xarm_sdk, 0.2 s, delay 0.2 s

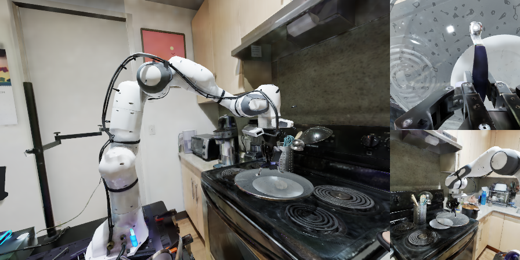R 585 -202 150, -1 0 -100, 38 93 0, 19. Camera 12 -668 395, 43 90 -9, 90 -43 -7
arm.set_servo_cartesian([584.7, -202.2, 149.6, -179.8, -0.5, 158.0])
arm.set_gripper_position(186)

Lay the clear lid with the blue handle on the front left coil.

arm.set_servo_cartesian([598.0, -72.0, 153.6, -179.8, -0.1, 157.0])
arm.set_gripper_position(2)
